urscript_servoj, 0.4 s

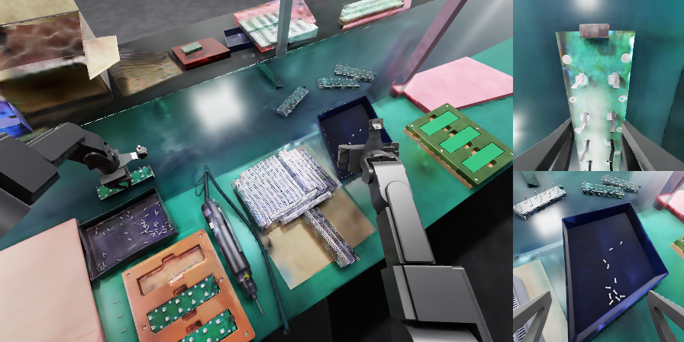R joints -5 8 -1 -85 0 0 35, 598 -277 129, 81 -11 -57, -3 -99 14, 99. L joints 43 -35 -53 29 10 -57 -28, 549 430 20, -1 -2 -100, -87 -49 1, 44. Torso joints 0. Base. Camera 219 23 660, 50 -1 -87, 0 -100 1
servoj([-0.0834, 0.1362, -0.0186, -1.4861, 0.0064, -0.0045, 0.6169]) # right
rq_move(3) # right
servoj([0.7515, -0.6147, -0.9305, 0.5095, 0.1709, -0.9958, -0.4929]) # left
rq_move(144) # left
set_torso([0.000])
set_base([0.000, 0.000, 0.0000])

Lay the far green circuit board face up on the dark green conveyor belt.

servoj([0.7687, -0.5997, -0.9473, 0.4693, 0.1499, -0.9895, -0.4549]) # left
rq_move(57) # left
set_base([0.000, 0.000, 0.0002])
